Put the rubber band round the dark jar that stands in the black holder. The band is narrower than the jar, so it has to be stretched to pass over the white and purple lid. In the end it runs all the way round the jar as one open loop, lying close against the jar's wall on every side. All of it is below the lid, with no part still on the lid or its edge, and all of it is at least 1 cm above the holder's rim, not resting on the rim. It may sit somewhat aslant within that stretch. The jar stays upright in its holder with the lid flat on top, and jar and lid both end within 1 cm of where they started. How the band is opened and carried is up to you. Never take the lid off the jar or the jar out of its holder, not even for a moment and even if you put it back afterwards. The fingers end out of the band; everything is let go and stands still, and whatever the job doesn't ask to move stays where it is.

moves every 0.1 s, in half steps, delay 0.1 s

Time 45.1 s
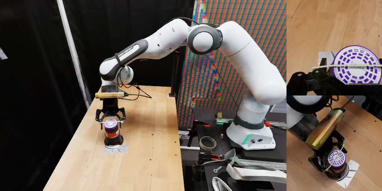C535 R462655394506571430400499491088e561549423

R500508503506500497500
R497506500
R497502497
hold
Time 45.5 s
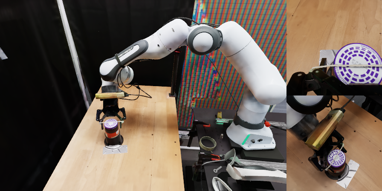C535 R462656395507572431400500491088e561549423

hold
hold
hold
hold
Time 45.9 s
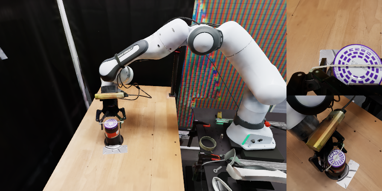C535 R462656395507573432400501491088e561549422

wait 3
R497502497507500502500
R499502493514500504500
R499504484528500504500
R506504476538500503500
R512502465547500504500
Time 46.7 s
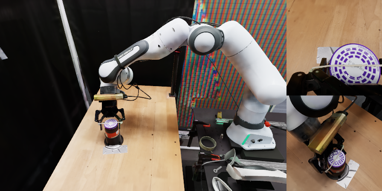C535 R460657395505578438400500491088e561547419

R516500458549500504500
R519502461549500504500
R522502464549500504500
R521506473549500504500
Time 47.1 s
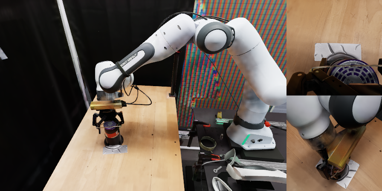C535 R460657390503592460400500491088e563541409

R520508474549500504500
R518512478547500504500
R517516480547500504500
R517518482541500504500
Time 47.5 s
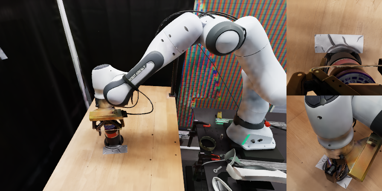C535 R460659390501599486400500491088e565538399

R517520482538500503500
R514518479530500503500
R512518481532498503500
R511518482537498502500
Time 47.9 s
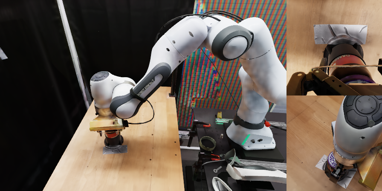C535 R461660392499600508400500492088e566537391

R509520484542498502500
R508522479544498504500
R510524475530498500500
R510522472517498498500
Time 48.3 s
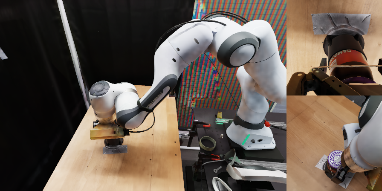C535 R461660394496595529400498491088e567538384

R508518474506498497500
R507516475
R507516472
R509518468
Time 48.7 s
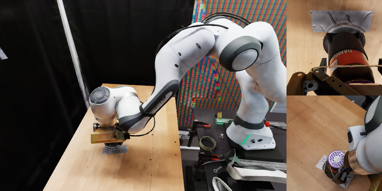C535 R461661395495594535400498491088e567539380

R509518468
R509518468
R507516469506498495500
R509516471513498496500
R508514474527498497500
R506514473538498498500
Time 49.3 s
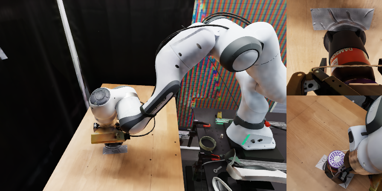C535 R461660396495592538400498492088e567540379

R504512472545498500500
R500512470548498500500
R499508469550498501500
R499506466550498501500
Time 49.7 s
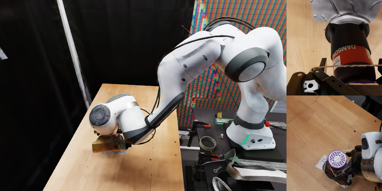C535 R462659397494581558400499491088e568543371

R499504460550498501500
R500502455550498501500
R500502446541498501488
R500504441535498500488
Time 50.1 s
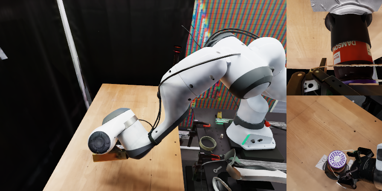C535 R462656396493564576400499491086e568550362

R502506436526498499477
R500506438520498498486
R500508438514498498477
R502510439510496496487
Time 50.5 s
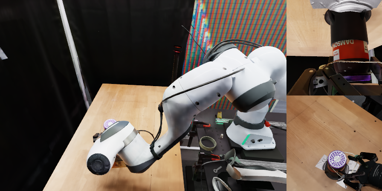C535 R462654393492553584400498492063e568556356

R503514441507496496486
R506518444506496495492
R504522451503498495500
R508524461503500495500
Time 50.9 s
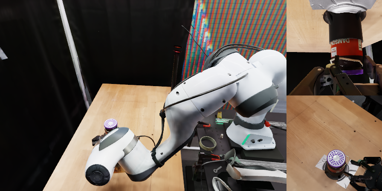C535 R462652386490550586401497490047e569559354

R507524475503502495500
R508522482502502493500
R508522488502502493500
R509522492500502492500
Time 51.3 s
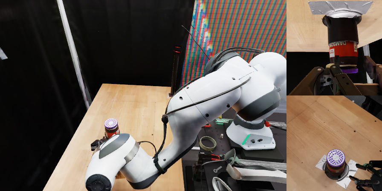C535 R462652382489549587401497489047e570560352

R510524496500504492500
R510524499500504492500
R510524499500504492500
R510526499500504492500
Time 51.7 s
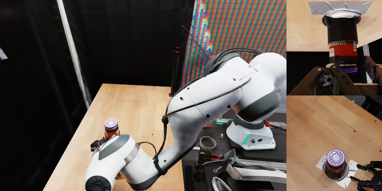C535 R462652381489548587401497489047e570561352

R507524499500502492500
R501518501499500493500
R497508503
R497500503
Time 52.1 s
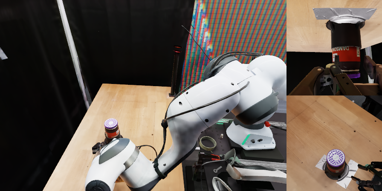C535 R463655381491548587400499490047e569563351

R499496501
R500496500
R503498497
R504498499
